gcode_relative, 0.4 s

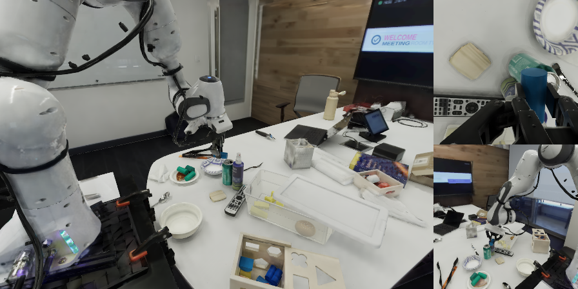R 557 177 189, 20 15 -97, 74 62 25, 28. Camera 124 -517 628, 47 77 -43, 85 -52 -1

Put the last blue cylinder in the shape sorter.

G91 G1 X-19.6 Y-54.6 Z3.2 A-0.4 B-0.2 C-4.8 S0.2
